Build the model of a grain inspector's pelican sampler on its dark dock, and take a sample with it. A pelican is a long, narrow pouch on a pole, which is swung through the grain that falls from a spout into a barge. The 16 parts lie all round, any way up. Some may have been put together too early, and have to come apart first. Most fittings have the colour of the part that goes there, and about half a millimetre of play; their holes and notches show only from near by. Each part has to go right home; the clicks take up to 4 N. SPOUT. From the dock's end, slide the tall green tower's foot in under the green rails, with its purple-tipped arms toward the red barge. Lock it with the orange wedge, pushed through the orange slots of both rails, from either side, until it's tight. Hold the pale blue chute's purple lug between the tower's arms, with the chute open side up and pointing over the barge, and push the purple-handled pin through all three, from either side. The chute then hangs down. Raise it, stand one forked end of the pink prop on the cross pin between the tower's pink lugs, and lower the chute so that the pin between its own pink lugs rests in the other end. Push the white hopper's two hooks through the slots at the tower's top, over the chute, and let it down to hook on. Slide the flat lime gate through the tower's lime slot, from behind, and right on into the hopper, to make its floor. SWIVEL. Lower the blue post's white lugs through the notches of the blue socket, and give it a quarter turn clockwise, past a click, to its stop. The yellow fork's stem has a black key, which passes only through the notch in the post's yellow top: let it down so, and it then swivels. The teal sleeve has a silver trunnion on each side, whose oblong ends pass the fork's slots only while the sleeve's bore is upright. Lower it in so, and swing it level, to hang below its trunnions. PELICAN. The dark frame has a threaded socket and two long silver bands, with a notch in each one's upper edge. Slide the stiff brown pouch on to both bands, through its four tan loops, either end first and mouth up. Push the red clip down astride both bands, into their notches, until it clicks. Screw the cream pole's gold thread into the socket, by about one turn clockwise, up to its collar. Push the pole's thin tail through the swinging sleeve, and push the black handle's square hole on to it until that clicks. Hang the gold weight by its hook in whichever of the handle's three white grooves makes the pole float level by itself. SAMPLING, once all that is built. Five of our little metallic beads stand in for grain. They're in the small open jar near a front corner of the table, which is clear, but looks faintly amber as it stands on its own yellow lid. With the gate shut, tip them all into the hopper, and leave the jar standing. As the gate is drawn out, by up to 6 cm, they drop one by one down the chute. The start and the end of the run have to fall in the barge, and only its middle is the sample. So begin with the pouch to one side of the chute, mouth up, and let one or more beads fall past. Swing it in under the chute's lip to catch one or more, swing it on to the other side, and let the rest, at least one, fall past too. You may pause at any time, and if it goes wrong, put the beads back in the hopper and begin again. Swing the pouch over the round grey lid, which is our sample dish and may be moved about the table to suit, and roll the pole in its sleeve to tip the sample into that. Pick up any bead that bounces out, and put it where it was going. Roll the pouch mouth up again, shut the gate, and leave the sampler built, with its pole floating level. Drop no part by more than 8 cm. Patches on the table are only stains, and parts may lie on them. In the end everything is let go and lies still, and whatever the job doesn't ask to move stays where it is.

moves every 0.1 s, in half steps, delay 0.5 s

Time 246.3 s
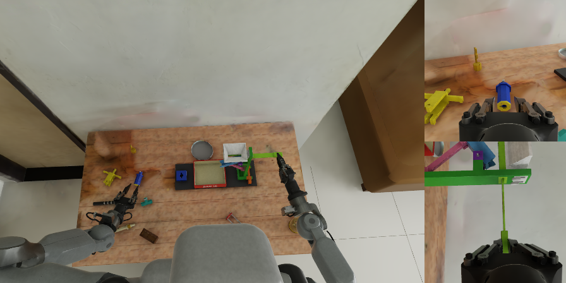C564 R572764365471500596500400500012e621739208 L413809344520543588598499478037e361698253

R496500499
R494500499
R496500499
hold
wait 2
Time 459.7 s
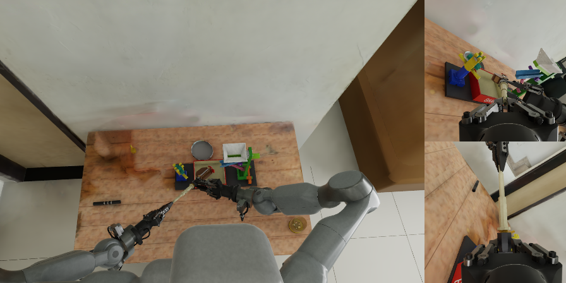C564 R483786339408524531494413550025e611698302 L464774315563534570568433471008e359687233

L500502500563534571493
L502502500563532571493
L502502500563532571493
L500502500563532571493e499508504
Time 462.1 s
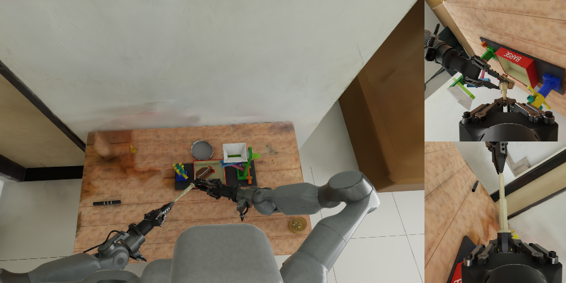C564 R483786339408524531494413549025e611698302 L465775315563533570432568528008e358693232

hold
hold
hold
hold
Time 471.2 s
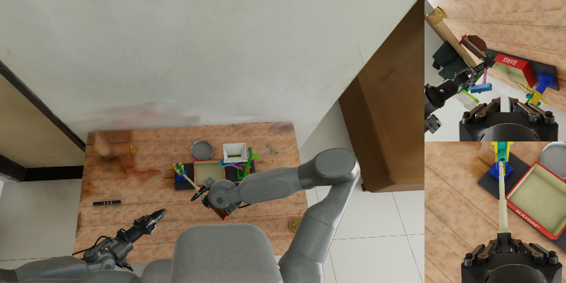C564 R498794323480596519572501570025e592678314 L458771307565538566429561534016e361672236

hold
R502502502
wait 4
R500500500
R498500500498500500490
hold
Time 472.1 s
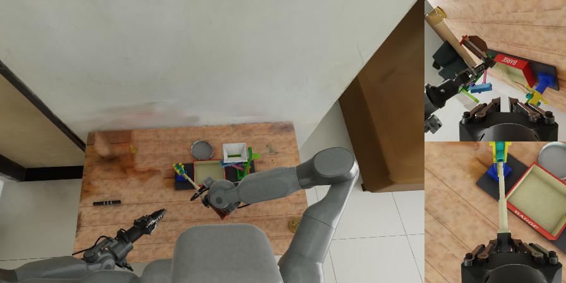C564 R498795324481596520572500569025e592678315 L458771307565538566429561534016e361672236

hold
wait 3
R498500498
R498500498
hold
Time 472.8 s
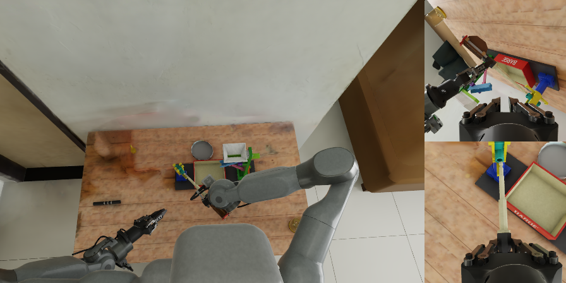C564 R498795324481596519572500569025e592678315 L458771307565538566429561534016e361672236

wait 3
R498498502
R495498505
R495498509
R494500511
R495500505e490480501
R495500505e488476500
R497498510
R494496511
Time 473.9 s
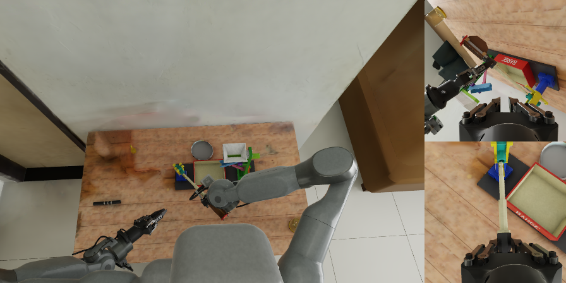C564 R497794324481596519572500569025e591677315 L458771307565538566429561534016e361672236

R497498506
R499498504
R499498504
R499498504
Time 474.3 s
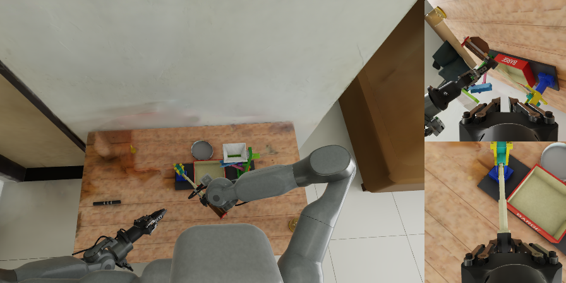C564 R496795325481596519572501569025e589676316 L458771307565538566429561535016e361672236

R499498504
hold
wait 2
R497500504
R495500505
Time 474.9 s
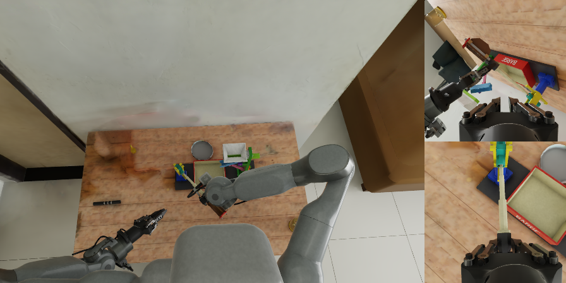C564 R496795326481596519572500569025e588675316 L458771307565538566429561535016e361672236

R493500507500498502490
R493500505
R493500507e486484502
R493500507e482480502
R495500509
R495500507
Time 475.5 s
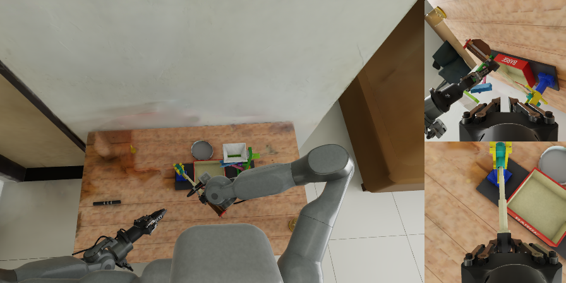C564 R495794327481596519572500569025e587674316 L458771307565538566429561535016e361672236

R495500505
R493500505
R495500505e486484502
R493500505e484480502
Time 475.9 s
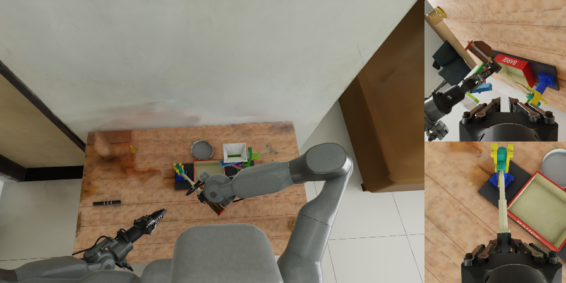C564 R494794328480596519571501570025e585673316 L458771307565538566429561535016e361672236

R497498508
R497500506
R495500503
R493498505
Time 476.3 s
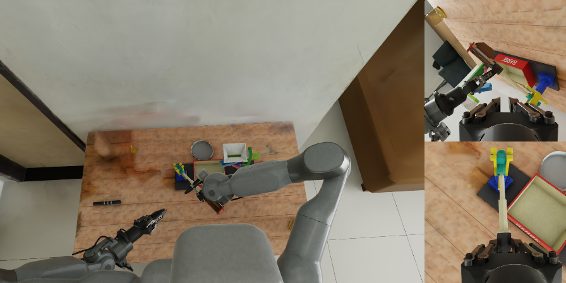C564 R492794329480596519572501570025e584672317 L458771307565538566429561535016e361672236

R493496505e486484500
R493498507e484482500
R493498509
R495500509
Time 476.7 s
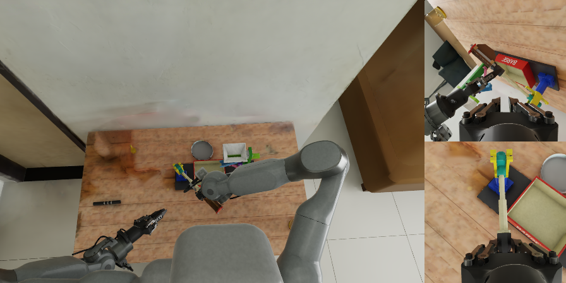C564 R492794331480596519572501570025e582669317 L458771307565538566429561535016e361672236

R495500505
R493500507
R491500505
R491500507e486490502
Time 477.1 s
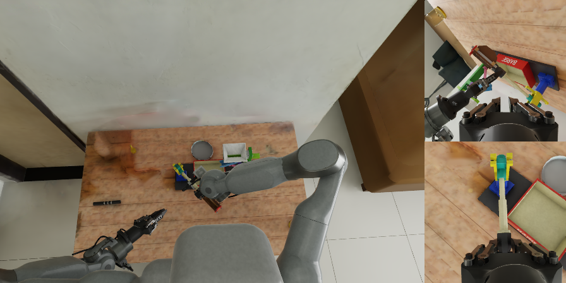C564 R490793332480596519571501570025e580668317 L458771307565538566429561535016e361672236

R494502503e486490500
R495502507
R493500507
R493500507
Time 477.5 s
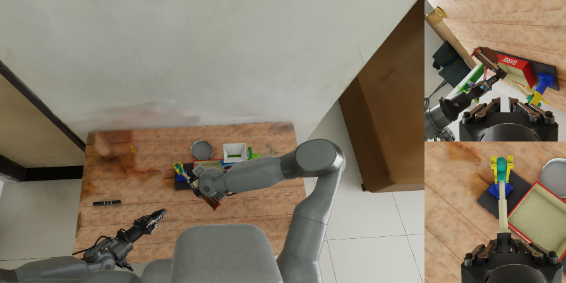C564 R489793333480596519572501570025e578667317 L458771307565538566429561535016e361672236

R493500505
R493500505
R491502505
R491502505
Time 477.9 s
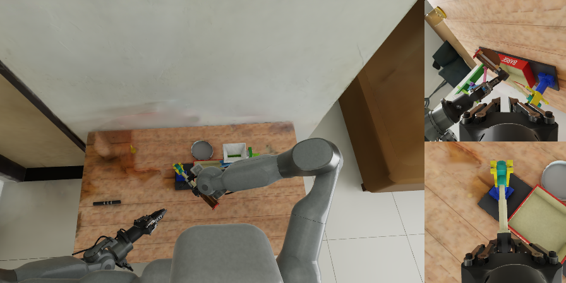C564 R488793334480596519571501570025e576666318 L458771307565538566429561535016e361672236

R492502503
R494502503
R492504503
R492504503
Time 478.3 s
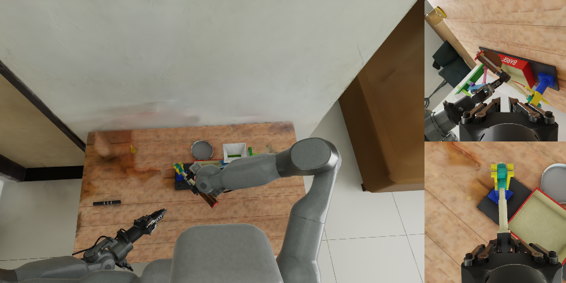C564 R487793336480596519572501570025e575666318 L458771307565538566429561535016e361672236

R494504501
R494504501
R494504503
R494504503
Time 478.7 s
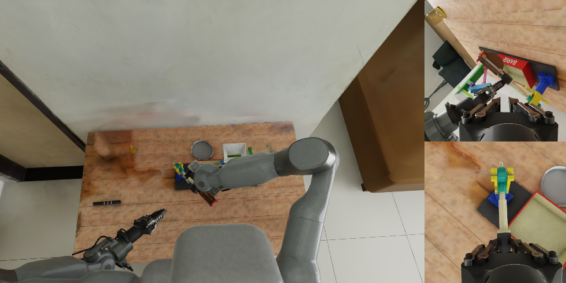C564 R485793338480596519572500570025e574666318 L458771307565538566429561535016e361672236

R496502501
R496502497
R499502496
R499502496
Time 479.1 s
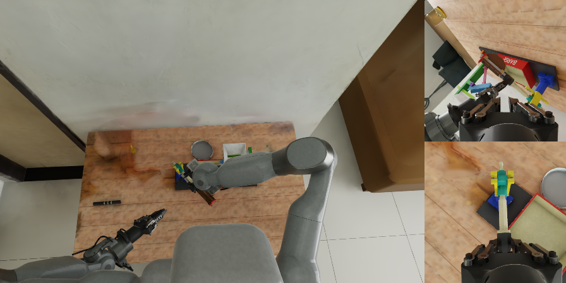C564 R484794339480596519572501570025e572667319 L458771307565538566429561535016e361672236

R499502496
R499502496
hold
hold
